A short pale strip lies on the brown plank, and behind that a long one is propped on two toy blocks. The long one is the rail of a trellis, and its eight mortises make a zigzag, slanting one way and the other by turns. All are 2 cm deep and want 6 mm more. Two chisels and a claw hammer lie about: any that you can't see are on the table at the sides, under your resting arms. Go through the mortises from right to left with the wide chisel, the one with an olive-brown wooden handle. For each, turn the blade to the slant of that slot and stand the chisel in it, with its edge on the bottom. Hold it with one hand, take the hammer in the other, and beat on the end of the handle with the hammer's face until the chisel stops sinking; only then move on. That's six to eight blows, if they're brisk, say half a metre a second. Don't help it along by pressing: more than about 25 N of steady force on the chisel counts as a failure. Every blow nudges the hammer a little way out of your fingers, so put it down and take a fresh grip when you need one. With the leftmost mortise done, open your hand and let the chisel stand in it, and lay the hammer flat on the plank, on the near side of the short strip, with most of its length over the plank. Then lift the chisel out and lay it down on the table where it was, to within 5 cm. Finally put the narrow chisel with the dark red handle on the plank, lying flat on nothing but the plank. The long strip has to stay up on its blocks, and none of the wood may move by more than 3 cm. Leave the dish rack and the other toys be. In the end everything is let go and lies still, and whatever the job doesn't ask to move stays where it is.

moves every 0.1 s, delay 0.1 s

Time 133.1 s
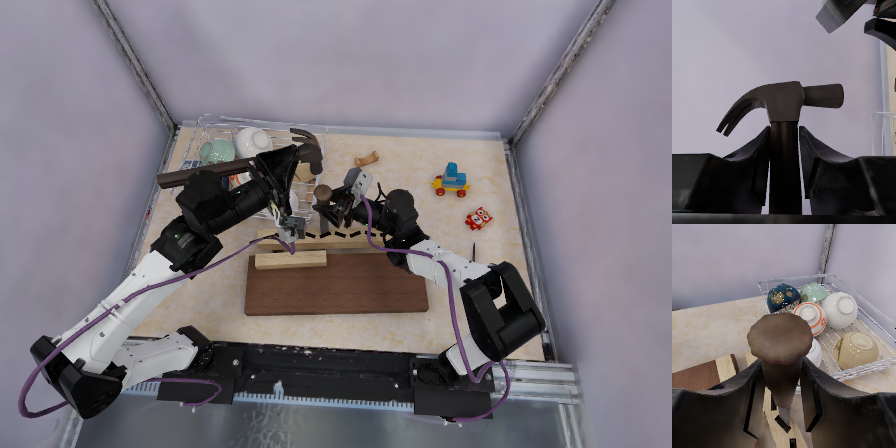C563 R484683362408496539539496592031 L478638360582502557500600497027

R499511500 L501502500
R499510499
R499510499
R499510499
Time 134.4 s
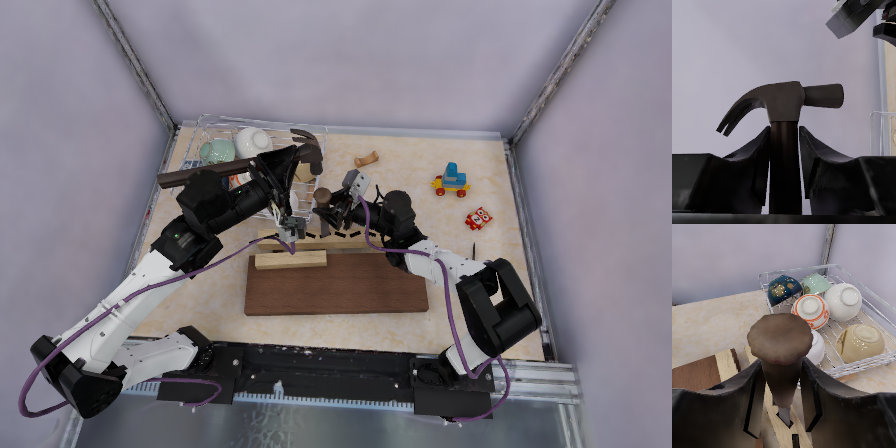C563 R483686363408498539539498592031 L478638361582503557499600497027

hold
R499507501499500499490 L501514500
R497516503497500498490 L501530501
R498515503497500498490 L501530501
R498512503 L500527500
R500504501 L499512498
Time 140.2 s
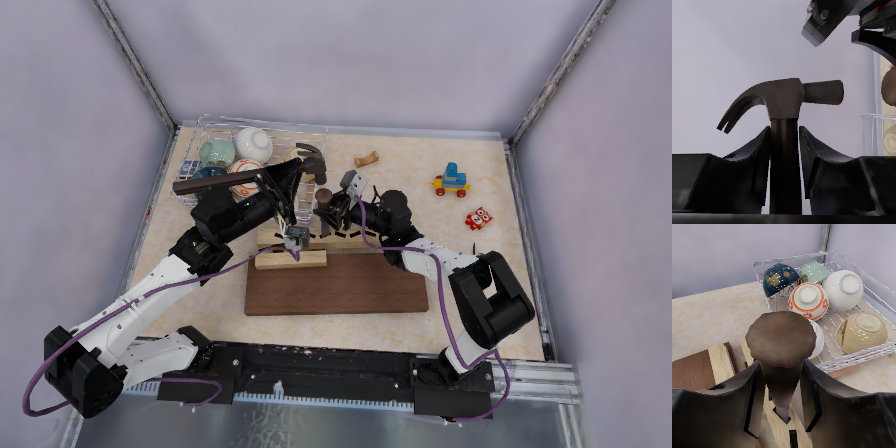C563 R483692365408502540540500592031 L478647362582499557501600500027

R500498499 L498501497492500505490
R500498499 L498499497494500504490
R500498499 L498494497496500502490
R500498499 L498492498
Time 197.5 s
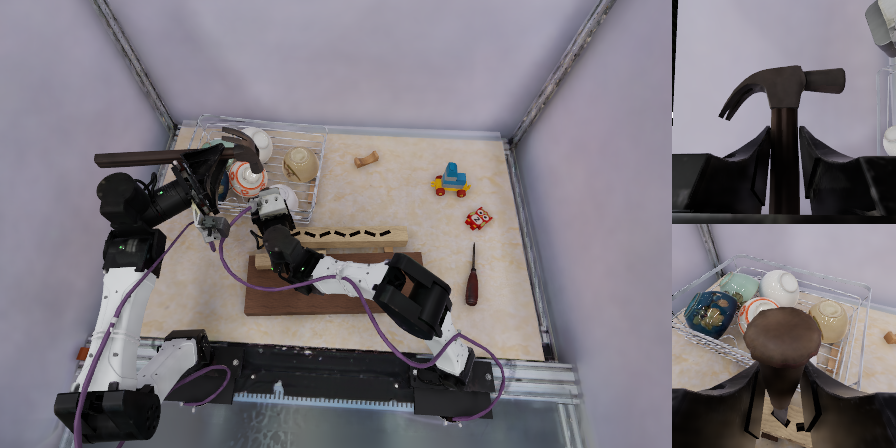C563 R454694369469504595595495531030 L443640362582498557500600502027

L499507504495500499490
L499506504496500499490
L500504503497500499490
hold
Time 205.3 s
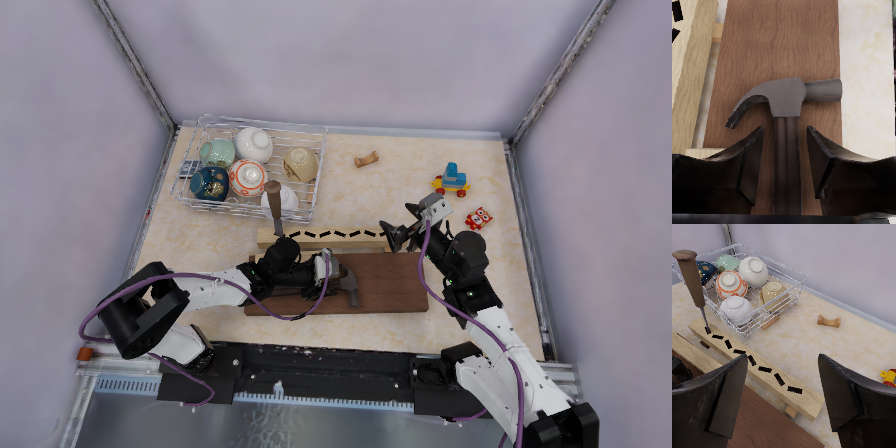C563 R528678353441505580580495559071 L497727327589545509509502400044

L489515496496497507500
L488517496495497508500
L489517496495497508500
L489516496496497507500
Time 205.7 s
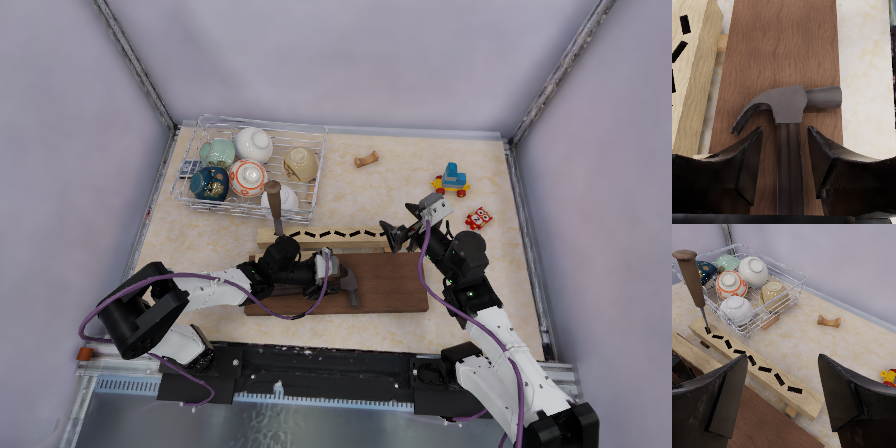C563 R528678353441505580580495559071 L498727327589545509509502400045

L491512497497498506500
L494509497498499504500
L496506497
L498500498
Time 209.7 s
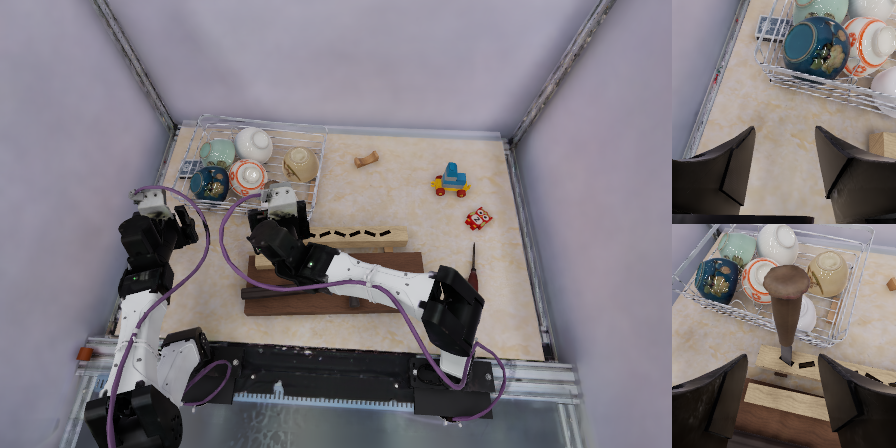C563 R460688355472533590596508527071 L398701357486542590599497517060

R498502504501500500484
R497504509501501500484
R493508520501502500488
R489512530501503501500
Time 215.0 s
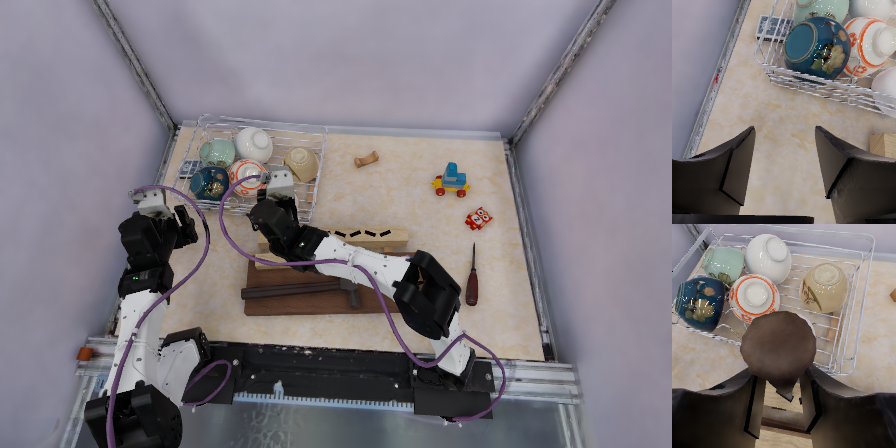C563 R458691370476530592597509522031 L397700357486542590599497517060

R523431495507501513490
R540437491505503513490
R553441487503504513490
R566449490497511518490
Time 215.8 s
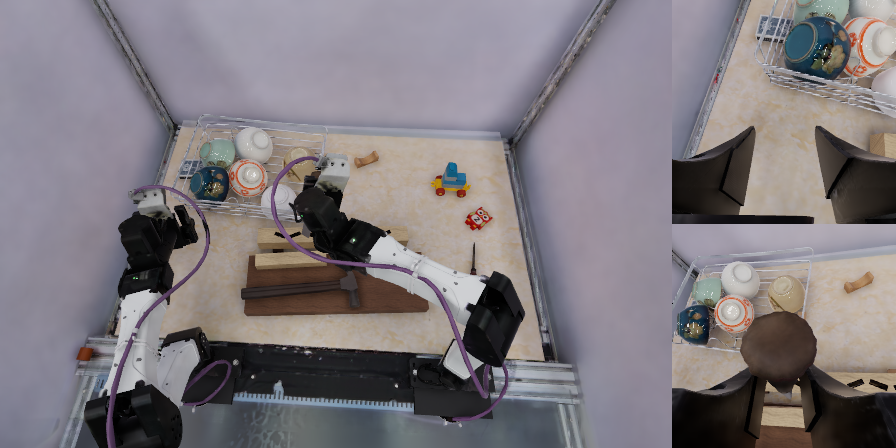C563 R488675366489536593596528501030 L397700357486542590599497517060

R573495501482530528490
R565498503481530529490
R556499505482528530490
R542499511484527531490
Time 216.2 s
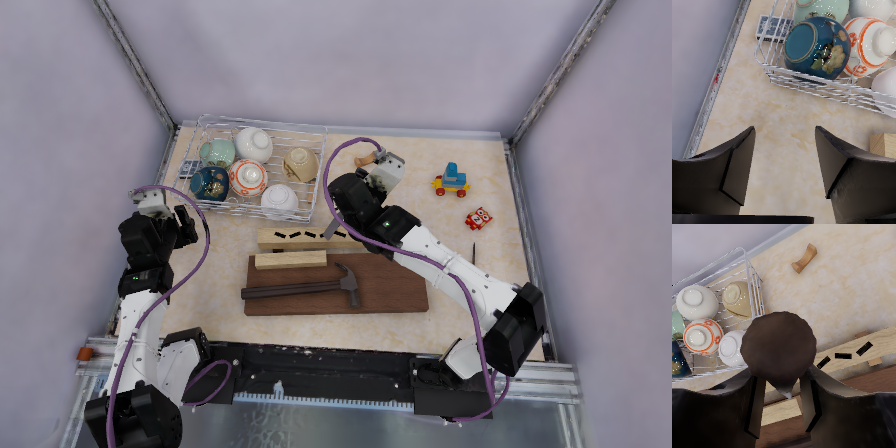C563 R512682368510554583585539464030 L397700357486542590599497517060

R531499516486527531490
R523503520487526531490
R518510524486526530490
R518515524485525529490
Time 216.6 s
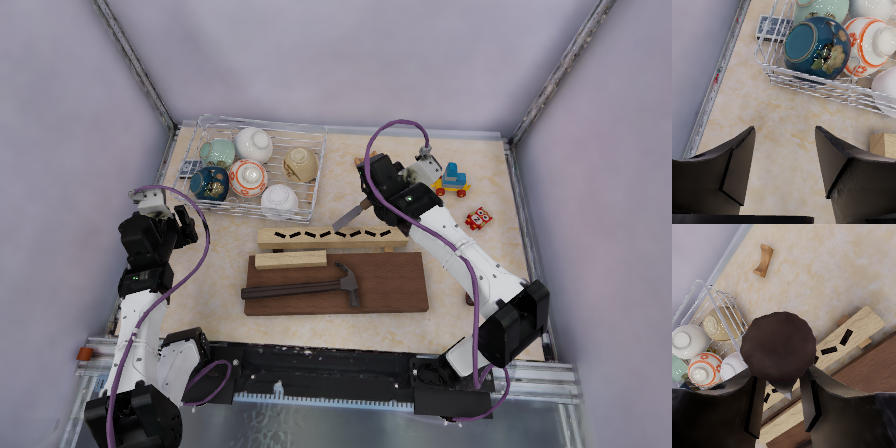C563 R525687373519569569561547436030 L397700357486542590599497517060

R518514524485525528490
R517511525486525528490
R517510525486526528490
R516509524486525527490
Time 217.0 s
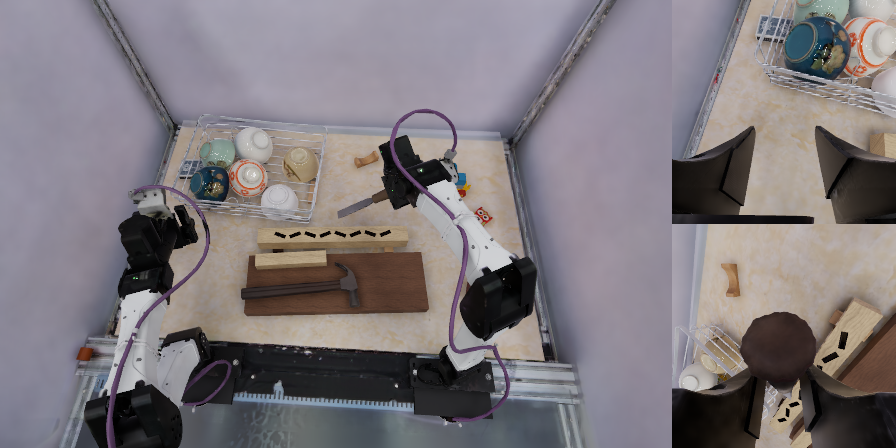C563 R535697380521584550532542415030 L397700357486542590599497517060

R515510523486524526490
R508505516490519522490
R502499511493515519490
R494491505497509514490
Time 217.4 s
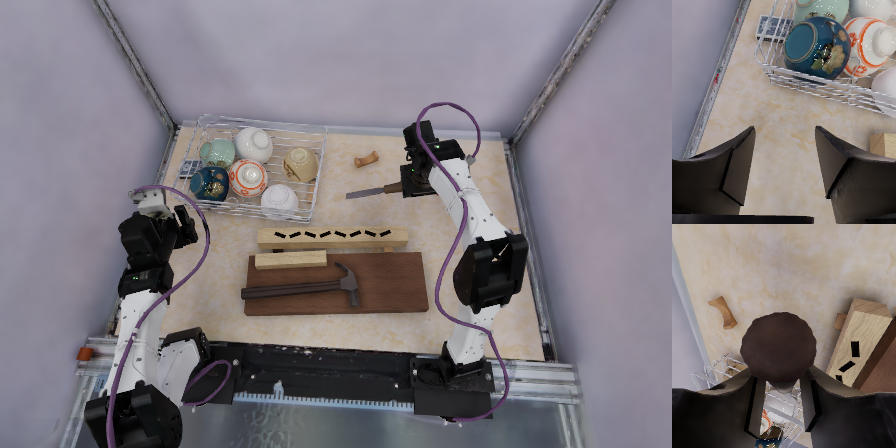C563 R543704386517592534507534406030 L397700357486542590599497517060

R490484503501505511490
R488482504503502509490
R490483503503501507490
R490483503504501507490
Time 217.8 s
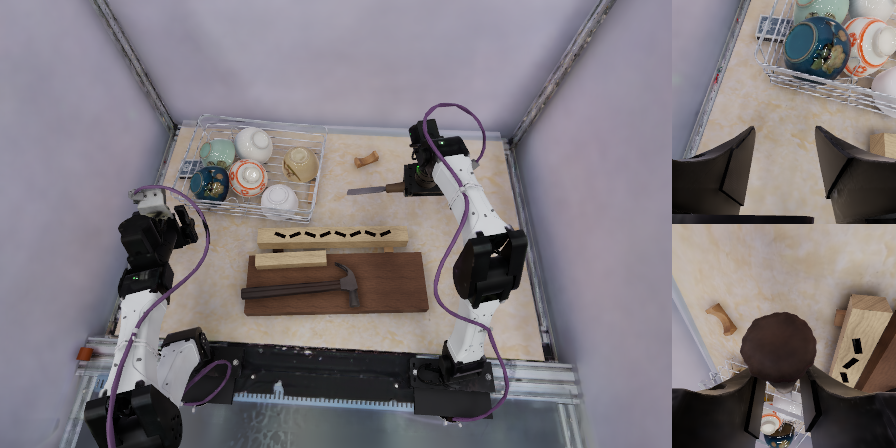C563 R544705386514594530501530405030 L397700357486542590599497517060

R490483504504501506490
R492484505504501506490
R494486504504501504490
R496491502503500503490
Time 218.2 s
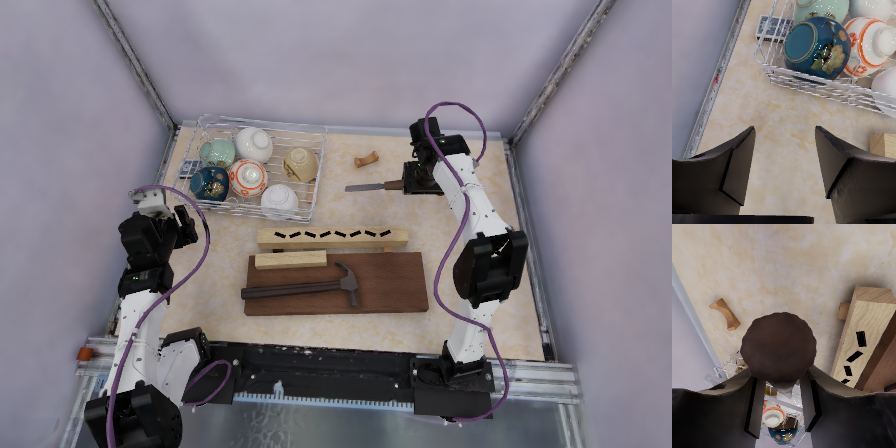C563 R542702387510594532498532405030 L397700357486542590599497517060

R498495499
R499496499
R500496499
R500496500
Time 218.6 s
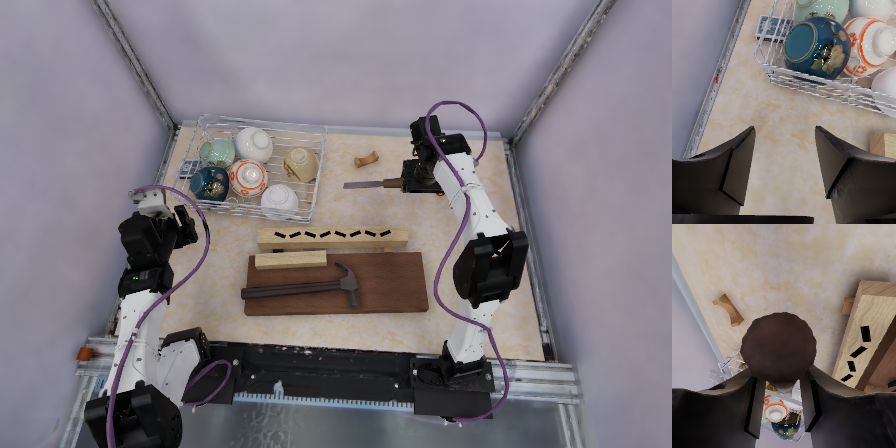C563 R542702387509594532498532405030 L397700357486542590599497517060

R501497500
R500498500
hold
hold
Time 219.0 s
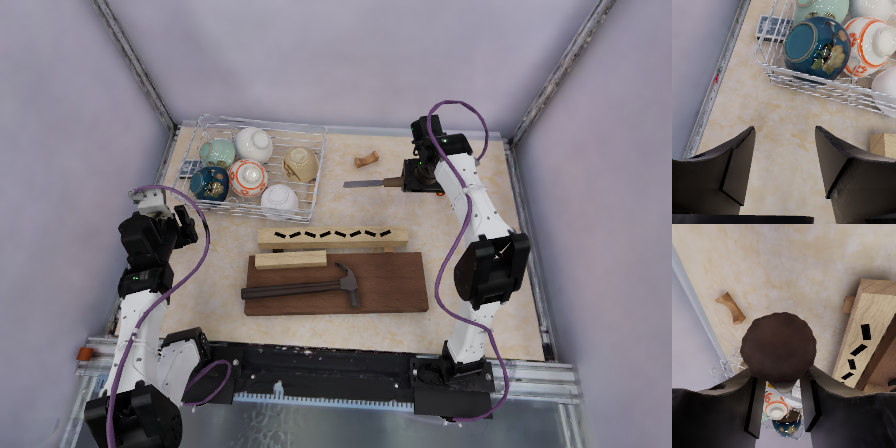C563 R542700387509594533497534406030 L397700357486542590599497517060

R500503501
R500502500
hold
hold
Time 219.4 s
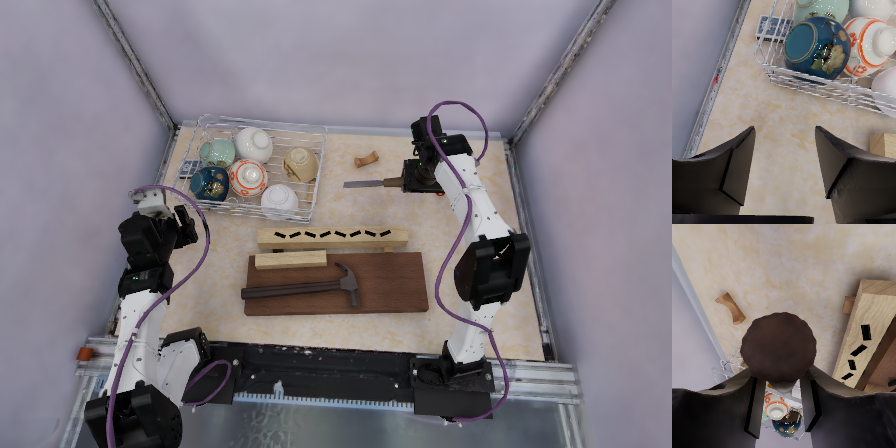C563 R542701387509594533497534406030 L397700357486542590599497517060

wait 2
R500508501497502502490
R500515502495504504490
R500535504489510510490
R500556506482516516490
R500577508477520519490
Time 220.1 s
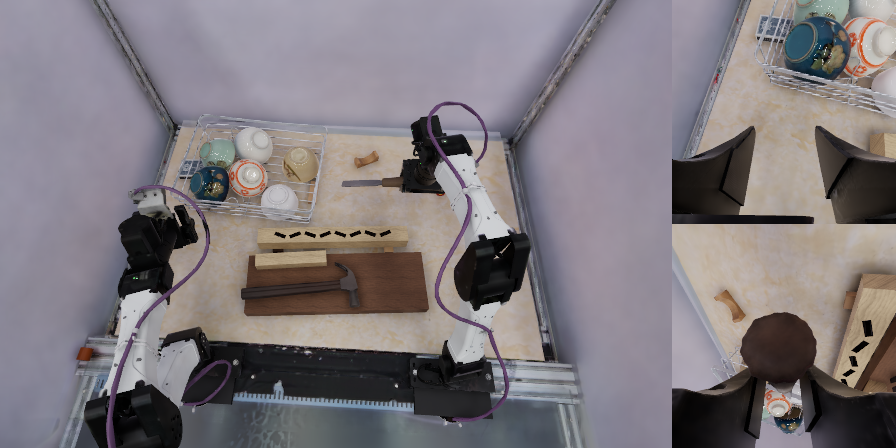C563 R540703387504595531492531405030 L397700357486542590599497517060

R502592508474522521490
R500586504479518517490
R497572502485514514490
R494551501492508509490
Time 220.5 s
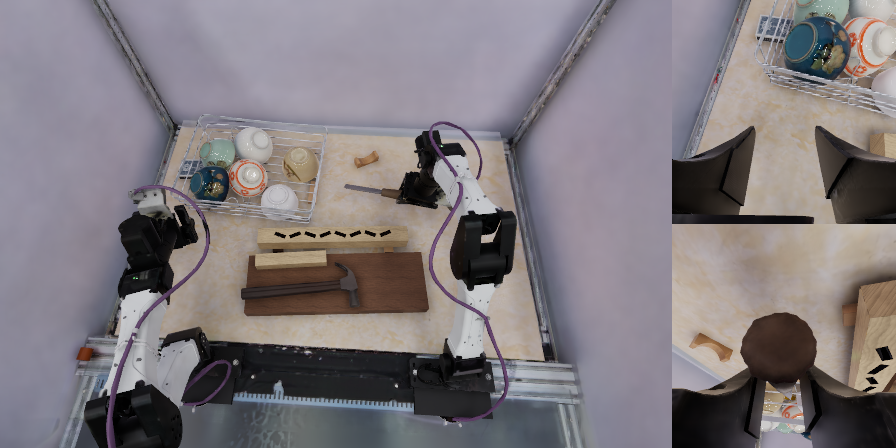C563 R543725389494599513473511404030 L397700357486542590599497517060

R495539503495505507490
R496531502496503505490
R498529499496503504490
R498529496495502503490
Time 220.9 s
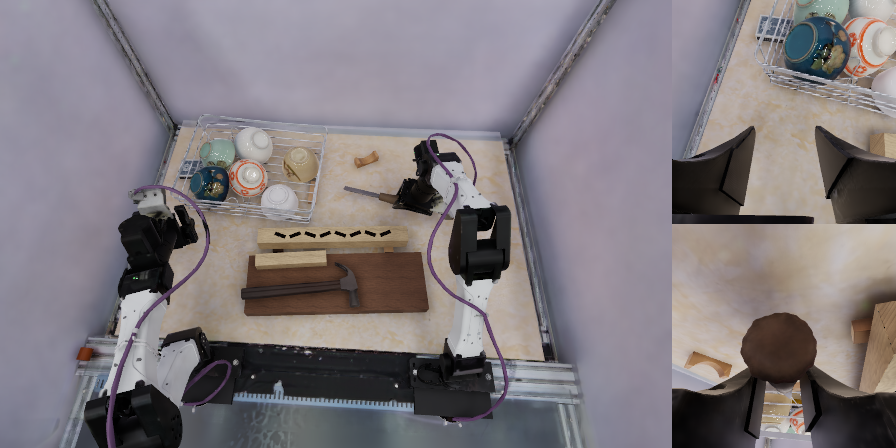C563 R541734391490599513469509405030 L397700357486542590599497517060

R499528494494502502490
R499526495494502502490
R500525495494502502490
R501525493493502502490
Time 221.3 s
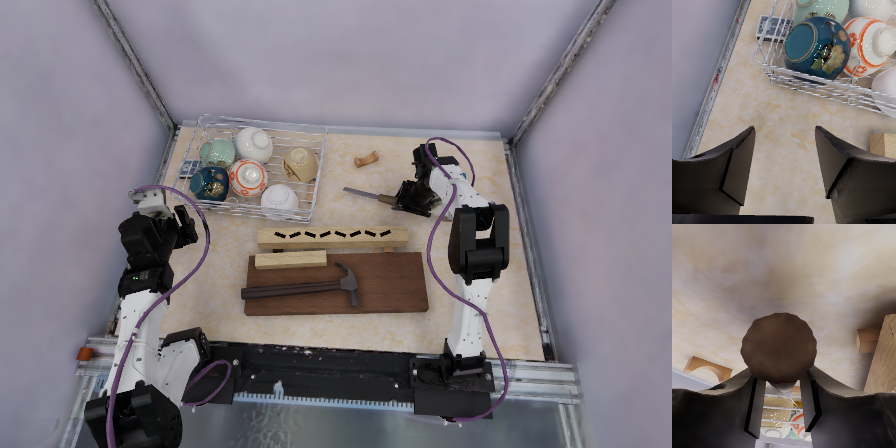C563 R541736391490598514468510406030 L397700357486542590599497517060

R501524492493502502490
R500522492493502502490
R500521492493502502490
R500519492493501502490
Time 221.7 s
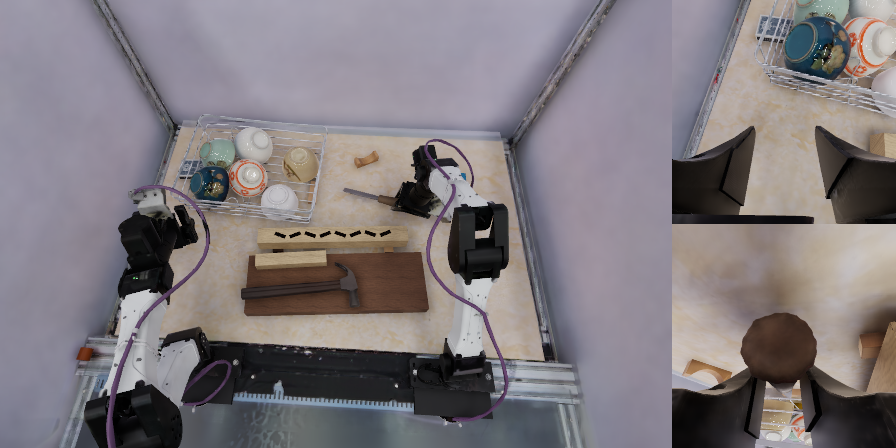C563 R541738391490598514468510406030 L397700357486542590599497517060

R500519492492501502490
R500519492492501502490
R500517492493501502490
R501509494495501501490
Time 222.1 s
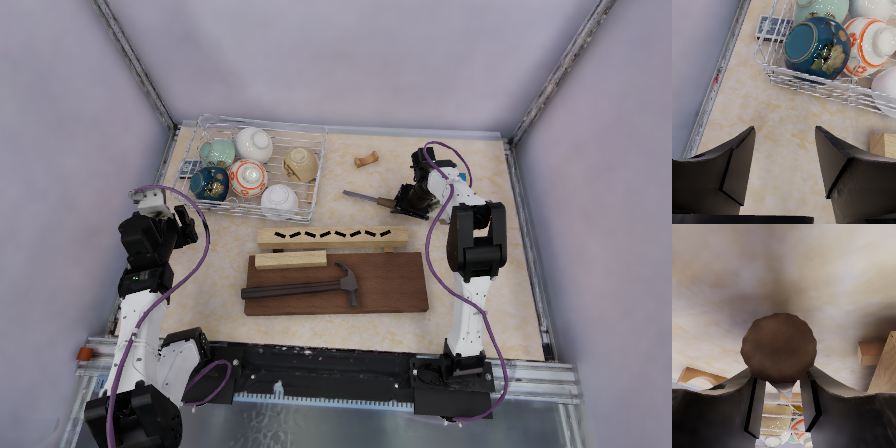C563 R541743390488599510468505405030 L397700357486542590599497517060

R502499497
R502496499
R501496500
R500496501
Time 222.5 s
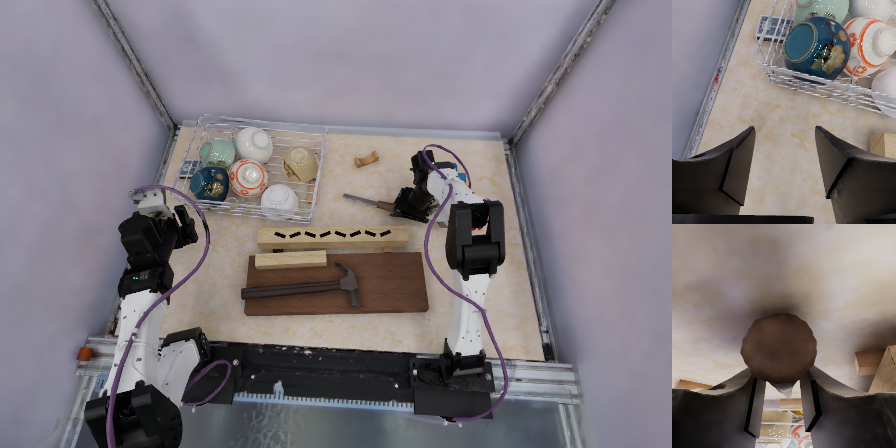C563 R541743389488599508467503406030 L397700357486542590599497517060

R500496502
R500496502
R500497502
R500498501
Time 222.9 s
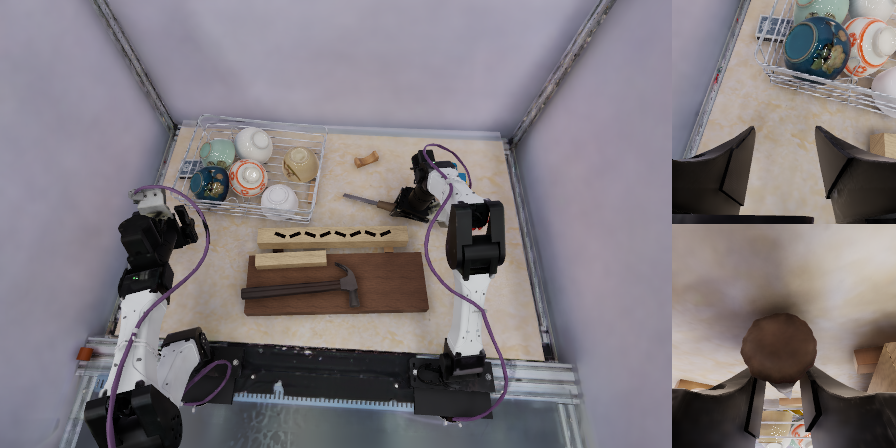C563 R541743389488599508467503406030 L397700357486542590599497517060

R500498501
R500498501
R500498501501500500525
R500498501501500500525
R500498501501500500524
R502500500
R503500499
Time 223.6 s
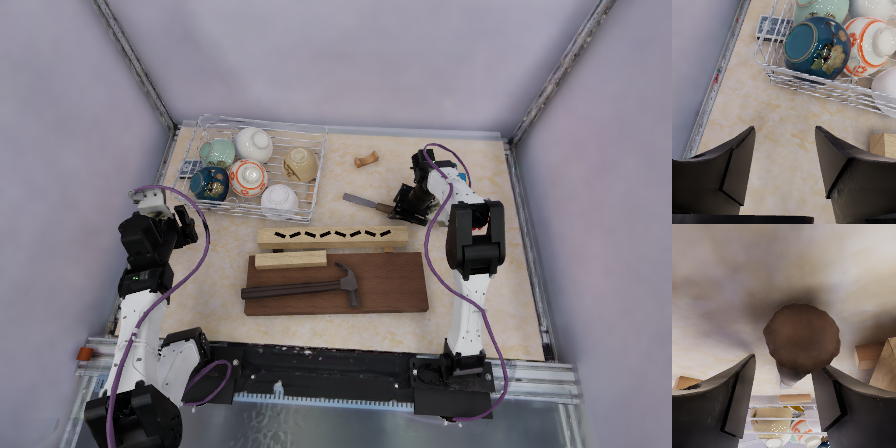C563 R540742390486599508467503406055 L397700357486542590599497517060

R503501498
R503501498
R503501498
R502502498
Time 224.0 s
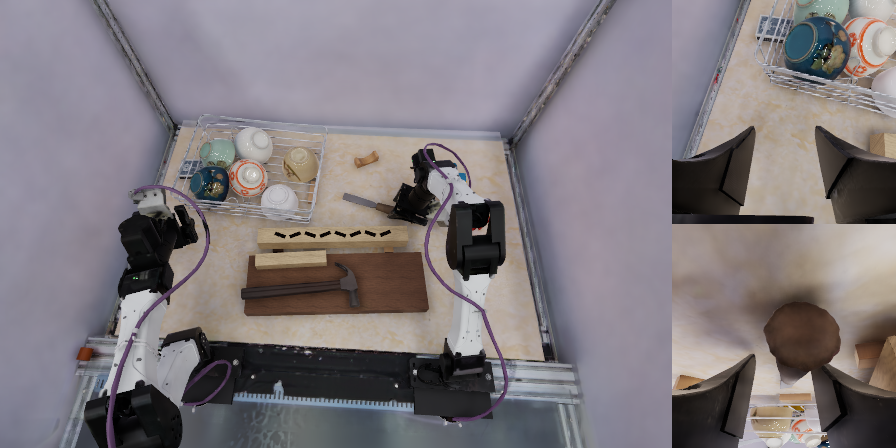C563 R540742390486599509467503406055 L397700357486542590599497517060

R502503497
R502504497
R502504497
R501503498
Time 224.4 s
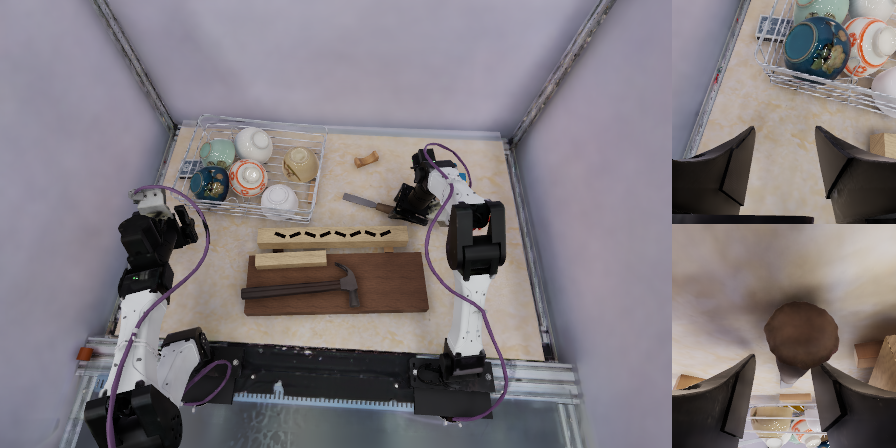C563 R541742389487599508467503406055 L397700357486542590599497517060

hold
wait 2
R500492500
R501483500
R505464496500498500500
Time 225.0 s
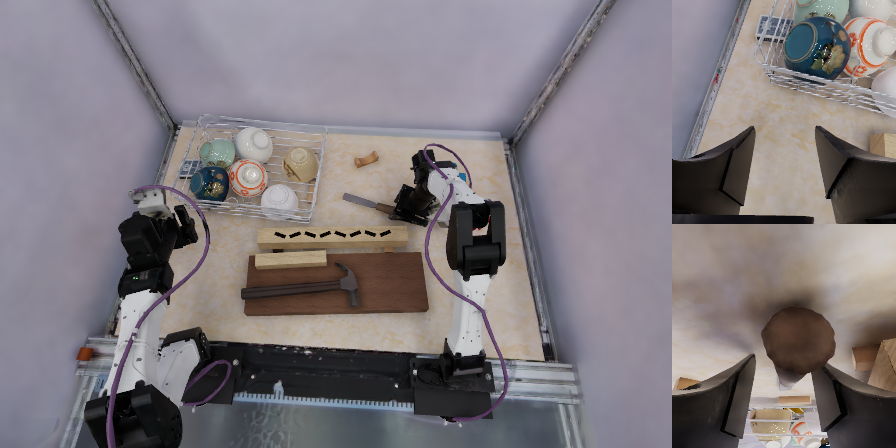C563 R541742389487599508467503406055 L397700357486542590599497517060

R508446493501496499500
R517443483502487496500
R525448472503478493500
R533465459502469490500
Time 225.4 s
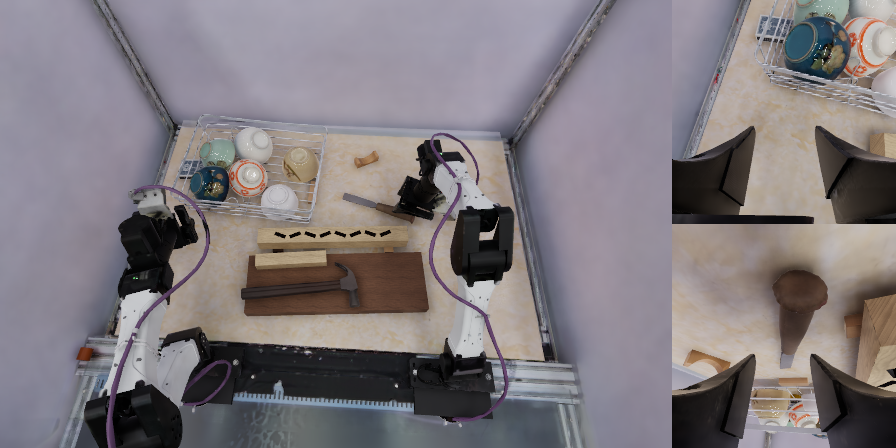C563 R543729388488599512471508405055 L397700357486542590599497517060

R537481451501463487500
R538492446500459486500
R537494447500456485500
R537491451502455485500
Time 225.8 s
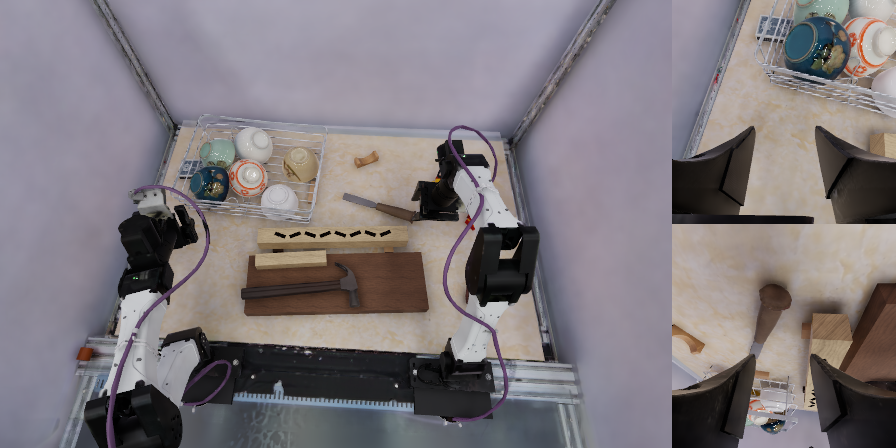C563 R554719373495599513506514401055 L397700357486542590599497517060

R538488453503454485500
R540493452503454485500
R541498451503454485500
R543508450503454485500
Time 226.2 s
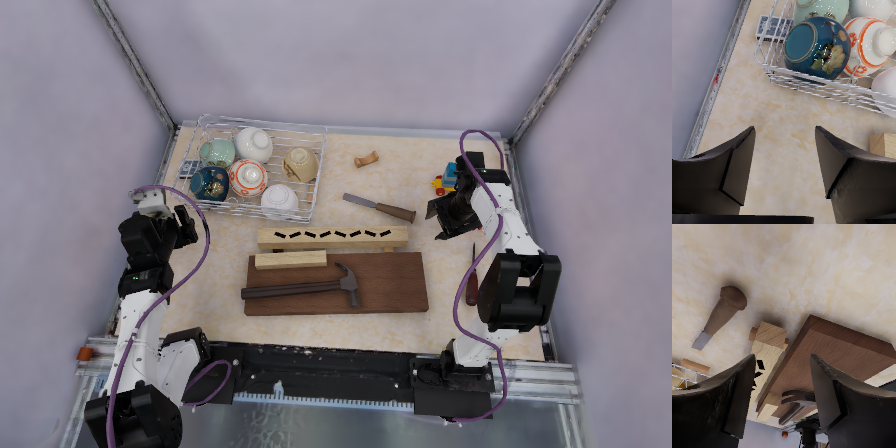C563 R564715357502599516545514412055 L397700357486542590599497517060

R544513453504454485500
R545517456506453485500
R546517459507453485500
R545516462507454485500
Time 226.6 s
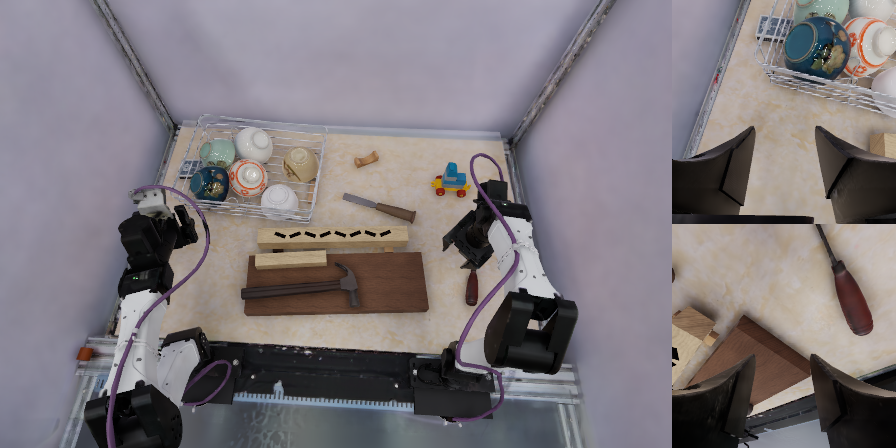C563 R576719338506598520576508435055 L397700357486542590599497517060

R543515466507454486500
R533512477506461489500
R523510487505467492500
R512506500504476496500
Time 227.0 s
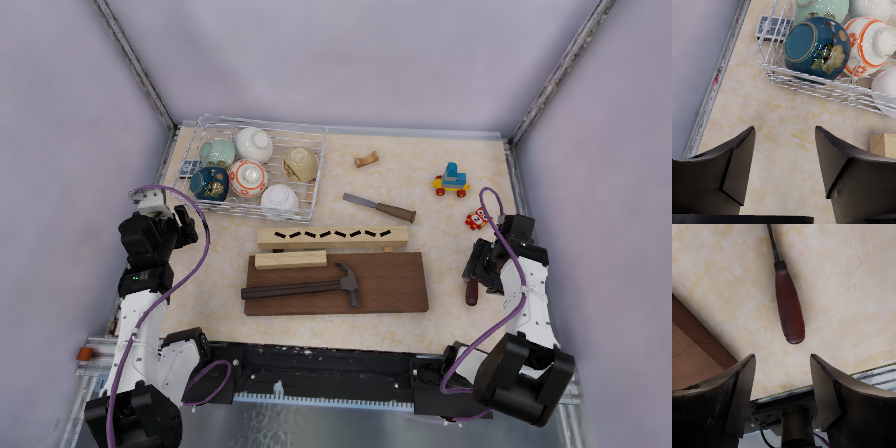C563 R587722324511596526593500462055 L397700357486542590599497517060

R505504507503483499500
R501503509502489500500
R499503509502493501500
R499503509501495502500
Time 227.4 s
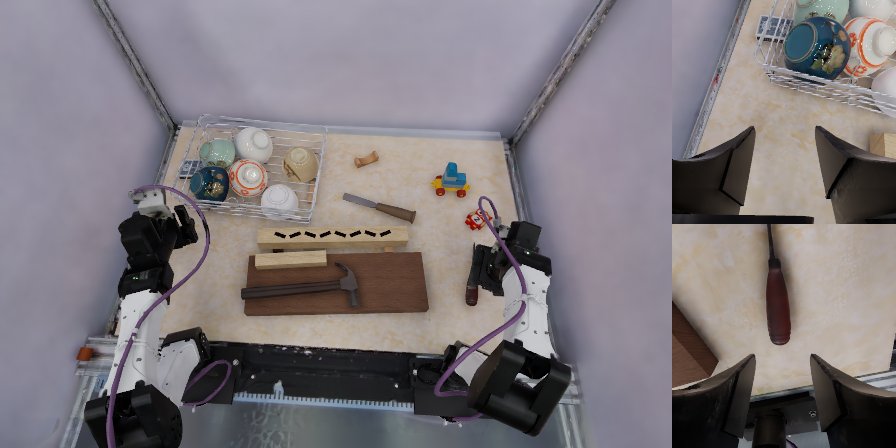C563 R589722324511595529596497473055 L397700357486542590599497517060

R498503508501496502500
R498503507501497502500
R499503505
R499501504
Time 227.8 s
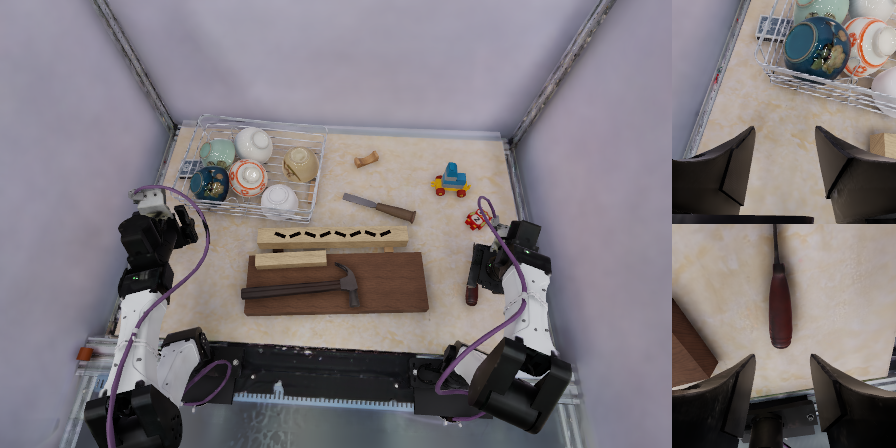C563 R589723325509595530597499476055 L397700357486542590599497517060

R500501502
hold
hold
hold
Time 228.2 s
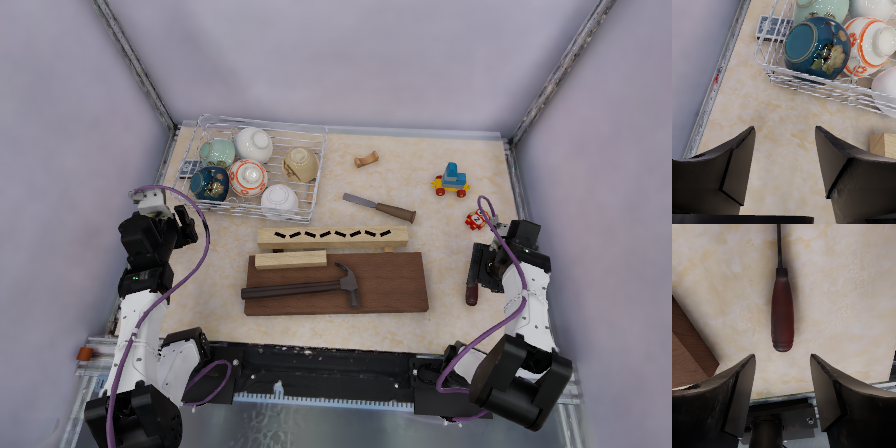C563 R589723326508595530597499477055 L397700357486542590599497517060

hold
R501507502
R501514505
R502529510500502500500
R502541512
R502542514
R504538517502502499500
